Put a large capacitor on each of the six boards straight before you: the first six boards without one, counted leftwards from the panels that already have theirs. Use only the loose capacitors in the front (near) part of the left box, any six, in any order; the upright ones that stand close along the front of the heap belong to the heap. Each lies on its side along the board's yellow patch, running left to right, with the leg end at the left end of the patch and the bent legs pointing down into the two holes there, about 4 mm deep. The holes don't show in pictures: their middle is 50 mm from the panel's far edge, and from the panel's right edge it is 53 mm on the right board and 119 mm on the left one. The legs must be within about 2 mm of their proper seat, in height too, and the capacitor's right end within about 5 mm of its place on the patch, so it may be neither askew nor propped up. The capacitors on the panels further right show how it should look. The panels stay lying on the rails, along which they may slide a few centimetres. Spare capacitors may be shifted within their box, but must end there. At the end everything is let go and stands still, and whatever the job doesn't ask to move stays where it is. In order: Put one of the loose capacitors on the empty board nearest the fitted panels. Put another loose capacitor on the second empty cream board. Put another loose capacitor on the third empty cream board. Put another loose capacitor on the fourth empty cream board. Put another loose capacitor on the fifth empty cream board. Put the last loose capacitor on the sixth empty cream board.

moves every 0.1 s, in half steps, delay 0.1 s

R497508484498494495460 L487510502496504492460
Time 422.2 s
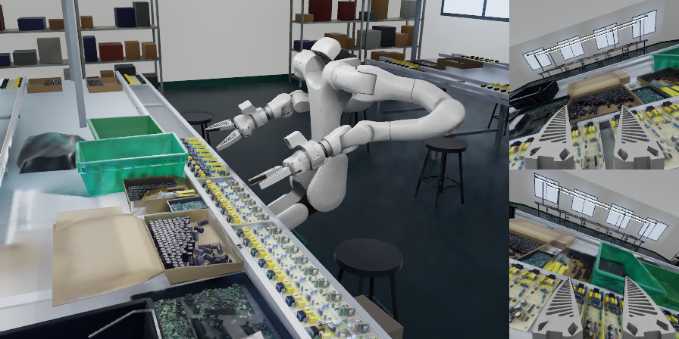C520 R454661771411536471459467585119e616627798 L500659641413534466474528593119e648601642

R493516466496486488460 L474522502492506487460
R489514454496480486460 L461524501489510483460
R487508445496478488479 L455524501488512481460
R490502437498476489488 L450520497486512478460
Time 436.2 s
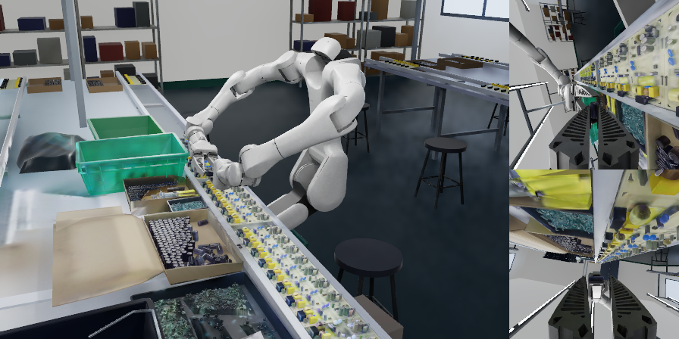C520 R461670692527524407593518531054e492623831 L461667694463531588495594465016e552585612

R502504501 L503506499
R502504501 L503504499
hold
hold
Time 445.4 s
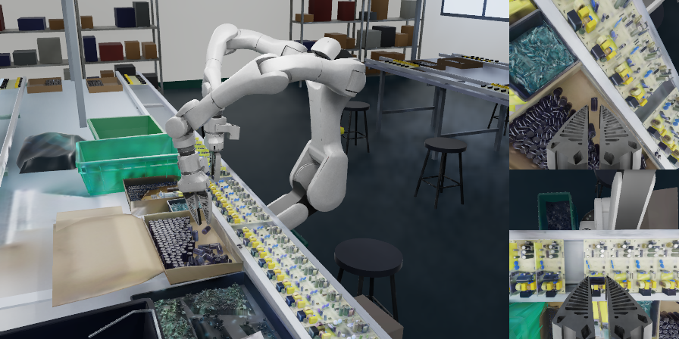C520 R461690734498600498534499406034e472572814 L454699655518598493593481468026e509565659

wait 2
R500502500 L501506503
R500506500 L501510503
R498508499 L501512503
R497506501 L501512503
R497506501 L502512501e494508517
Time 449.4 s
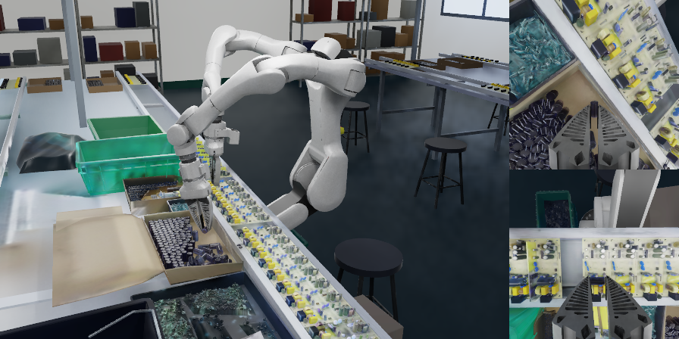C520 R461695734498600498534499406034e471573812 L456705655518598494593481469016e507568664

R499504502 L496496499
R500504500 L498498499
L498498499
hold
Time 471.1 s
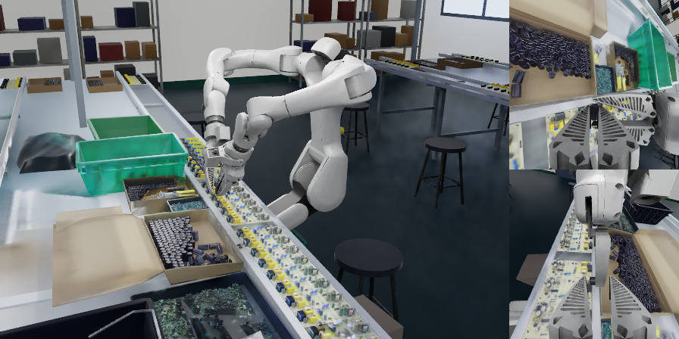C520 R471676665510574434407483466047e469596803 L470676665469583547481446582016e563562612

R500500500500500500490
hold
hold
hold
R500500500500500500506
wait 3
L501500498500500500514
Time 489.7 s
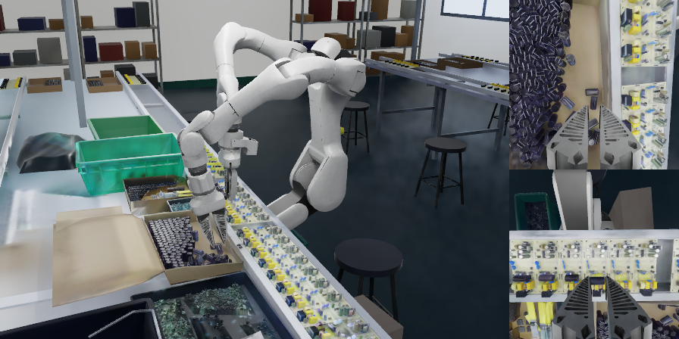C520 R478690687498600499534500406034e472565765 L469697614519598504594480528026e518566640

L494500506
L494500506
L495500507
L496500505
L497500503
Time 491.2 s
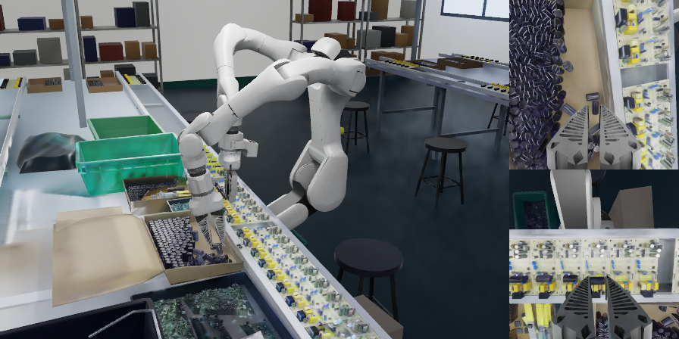C520 R478692687497600499534500406034e472566764 L468700617519598504596481519026e517567640

R497504501 L507510492
R497504501 L507512492
R499506502 L507514492
R499504502 L505508493
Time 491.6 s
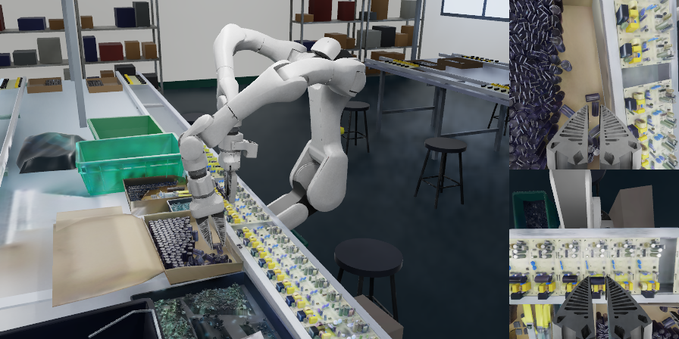C520 R478693687497600499534500406034e472567764 L468701617519598504596481519026e517568640

L505508491
L505510491
L505510491
L505510491
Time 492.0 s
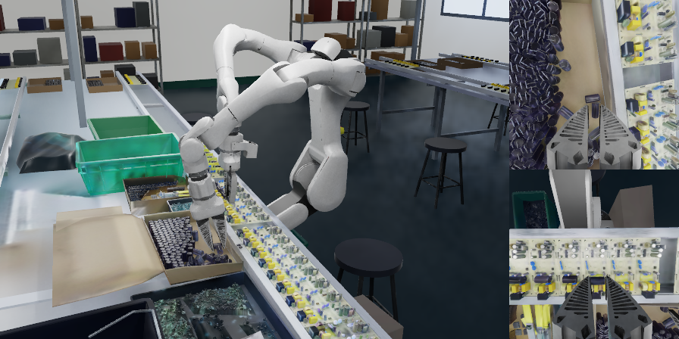C520 R478693687497600499534500406034e472567764 L469703617519598505596481519026e517569640

L505510491
L505508493
L505504493
L503502491
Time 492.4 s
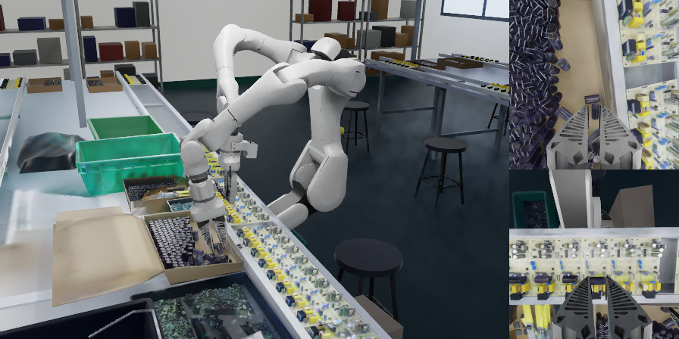C520 R478693687497600499534500406034e472567764 L469704617519598504596481519026e517570640

L503502491
L505500491
L505500493
L505500493
L505500493
L503500492
R500502500 L502500494498502499485
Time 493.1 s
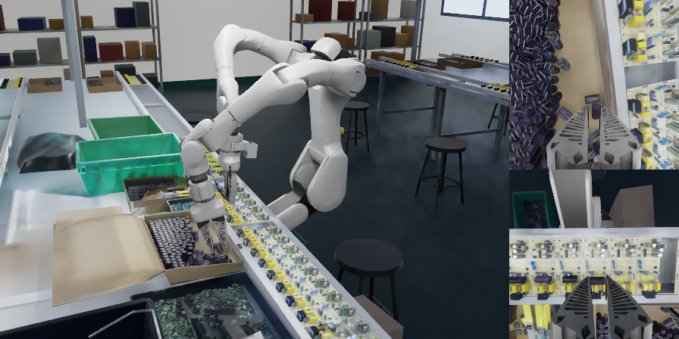C520 R478693687497600499534500406034e472567764 L469704617519598504596481519026e517570640

R500504500 L504500495498502499485
R500504500 L503500499500502500494
R500506500
R501506498 L497498497
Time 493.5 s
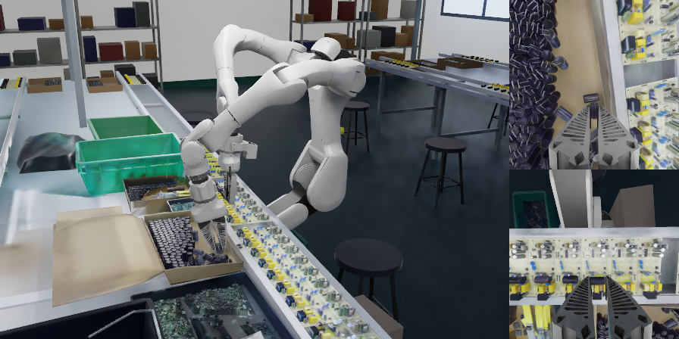C520 R477694687497600499534500406034e472567764 L470705616519598503596480518016e517570640

R501506498 L499498497
R501506498 L498496499500500500506
R501506498 L498496499
R501506498 L500496500
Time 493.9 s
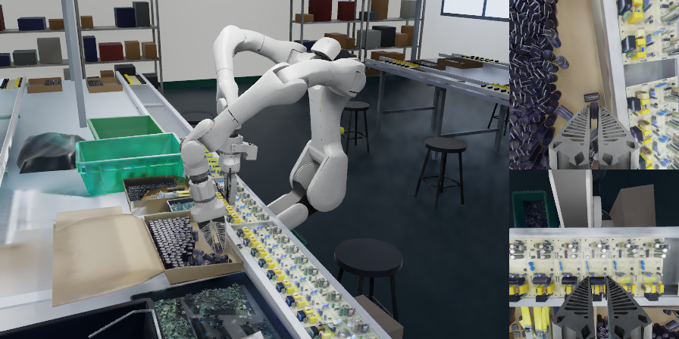C520 R478695687497600499534500406034e472568764 L469704616519598503596481518016e517570640

R501506498 L501496503
R500500500 L500500500
L500500500
hold
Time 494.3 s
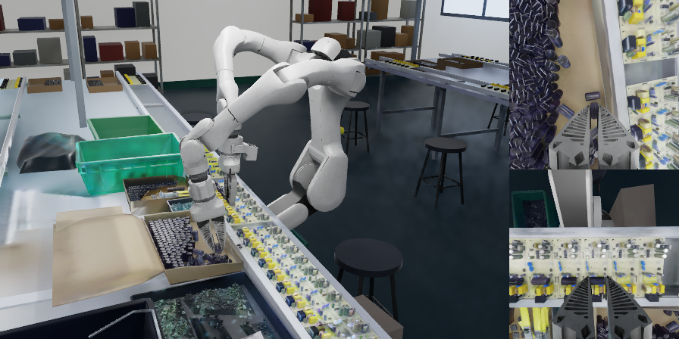C520 R478695687497600499534500406034e472568763 L469704615519598503596481518016e517570640

L502502505
L502502505
R500500500 L502502505
R501502498
hold
R500502500
R500504500
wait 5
R500500500500500500519 L496482499
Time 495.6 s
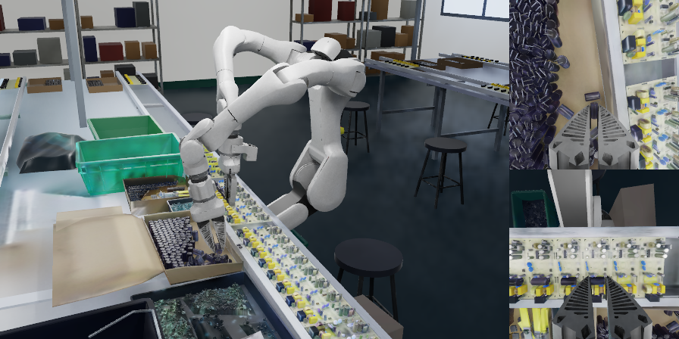C520 R478696687497600499534500406034e472568764 L469704615519598503596481518016e517569640

R500500500500500500519 L492466497
R500480500500500500513 L484442497
R502460501 L480428497501502504500
R503446497492482499500 L485436507512520513500
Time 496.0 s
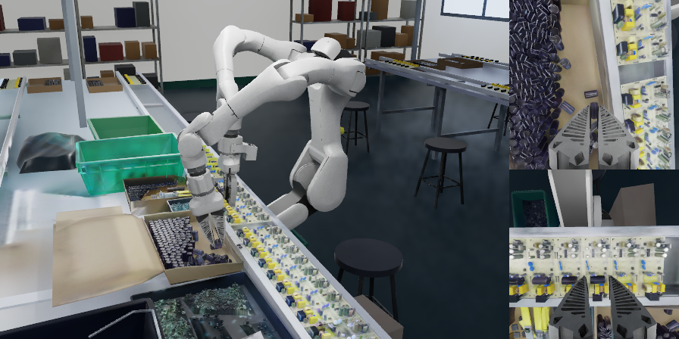C520 R477694687497600499534500406052e472567765 L468697615520598503596480517016e518566640

R505444491486464497500 L492448516523538521500
R503446484477450498500 L501460522527544526500
R502448475472442501500e487494563 L507464530526546528500
R505452474472440503500e487506563 L511470536524546529500
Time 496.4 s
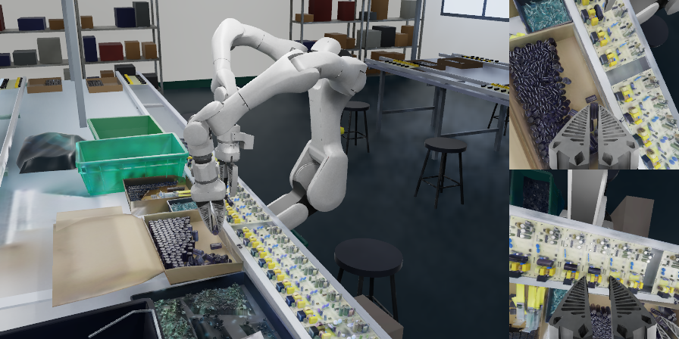C520 R476683684498599484563488423052e471562774 L467687621507598516599495485016e528558632

R507460475472440503500 L511472542523546531500
R507466475472440507500 L514474545522546533500
R505468472471442511500 L516476546520546534500
R507470468469444515500 L515478548519544536500e574508452
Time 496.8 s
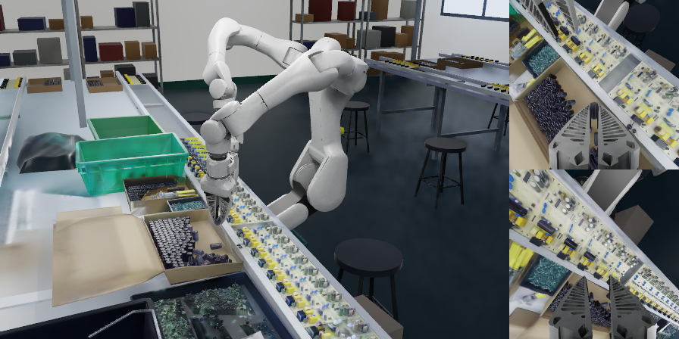C520 R474677678502594466587482455052e469564783 L470683630495596528589518457016e539556624

R507472468469446517500e491540556 L514478551518544538500e576516452
R506474464466446520500e493546557 L518486551516542539500
R505484468467448520500 L521488554514542539500
R506484460466452524500 L515484554511538540500
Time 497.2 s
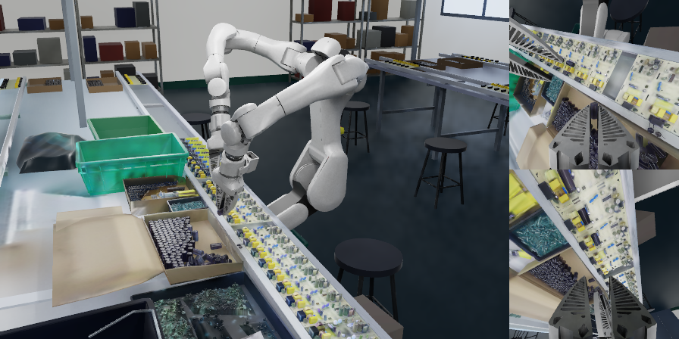C520 R474672669507583444600494503052e467572794 L472678641479588543557547433016e554559615

R504490457466456526500 L516486550512536538500
R509498456469462523500 L513488547509530535500
R509506456473468522500 L513492541506526532500
R511520457485484512500 L502490537505520527500
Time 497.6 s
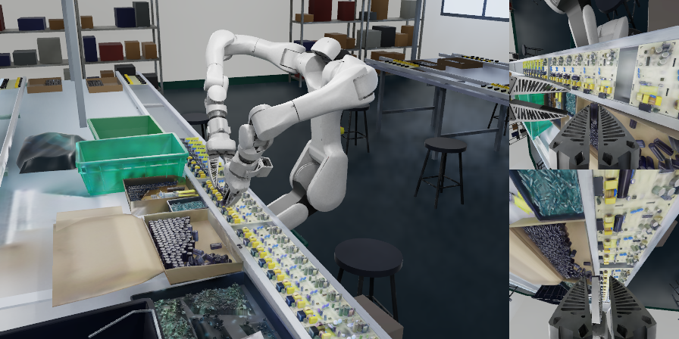C520 R474670661510572431595514528052e467578799 L475675650470580553529560425016e566564611

R509532456495496502500e495544466 L493488532505516523500
R504530463e497536467 L494494517502508511500
R502524475 L496498505
R498512487 L496498499
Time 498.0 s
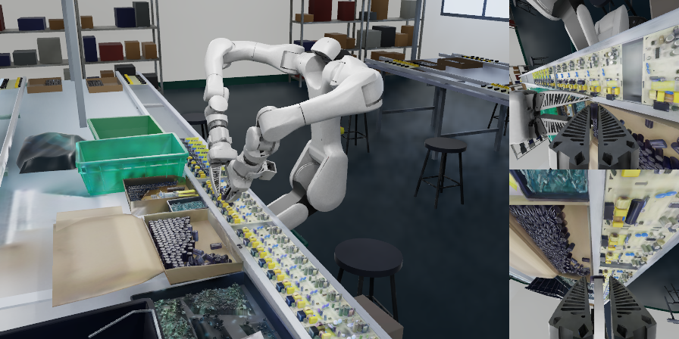C520 R476677653511569429593518532052e467585795 L476674655467575557514564425016e571567610

R496500492 L496498501
R494494494 L496498501
R493494495 L496498499
R493494495
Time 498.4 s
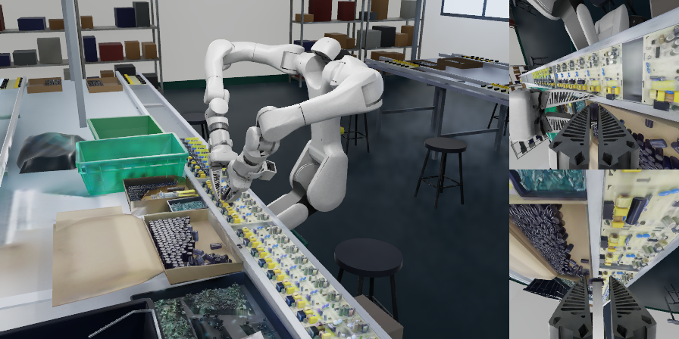C520 R476677653511569429593518532052e466586793 L476674655466575557514564425016e571567610

R494496498
R496498499
hold
hold
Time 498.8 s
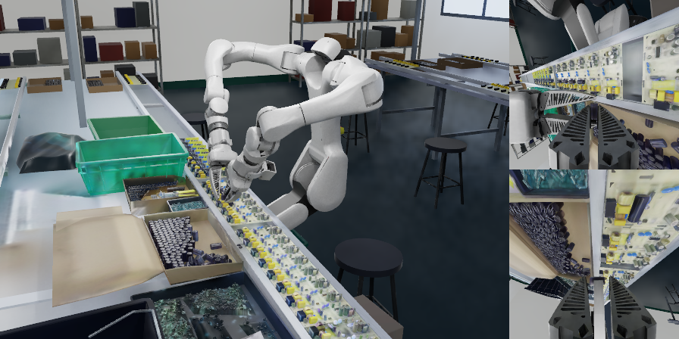C520 R475677652510569428593519532052e466586793 L475674655466575557514564425016e571567610

hold
R501498498
R503498497498500499500
R503498499
R504500499
R505498498
R505498498
R505498498
R504498499
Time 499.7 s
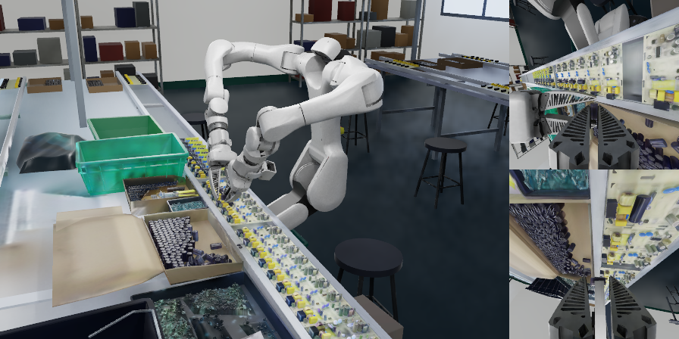C520 R475677652510569428593519531052e466586793 L475674655466575557514564425016e571567610

hold
hold
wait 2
R500500500500500500478
R500500500500500500478
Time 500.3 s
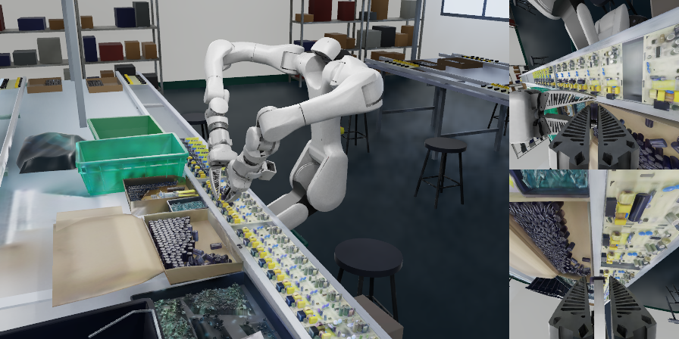C520 R476676652511568428593519532040e466586794 L475674655466575557514564425016e571567610

R500500500500500500490
hold
hold
hold
R500500500500500500506
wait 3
L500500500500500500514
